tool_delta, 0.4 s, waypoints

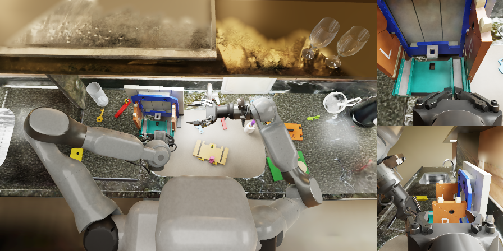R 12 1001 404, -97 26 3, 3 -1 100, 76. L -90 1126 352, 2 84 54, 100 1 -5, 7. Camera 1217, 1 94 33, 100 -1 0

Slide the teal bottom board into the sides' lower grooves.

R500500500500500500499 L506500505500500500493
